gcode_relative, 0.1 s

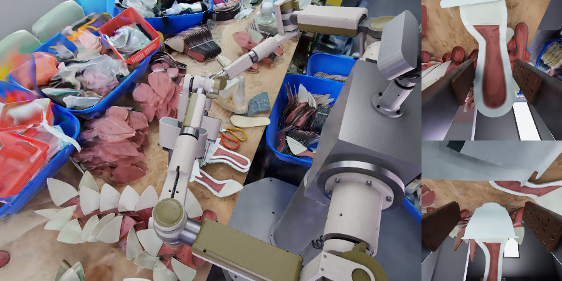R 493 4 94, -5 72 -70, -99 -13 -5, 83. L 463 156 240, -4 42 -91, -100 -3 3, 52. Camera 175 547 1073, 24 -53 -81, -91 -41 0

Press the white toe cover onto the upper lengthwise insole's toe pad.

T1 G91 G1 X0.4 Y0.8 Z-1.3 A0.0 B0.0 C0.0 S84.0
T2 G91 G1 X0.0 Y0.0 Z0.0 A0.0 B0.0 C0.0 S25.6
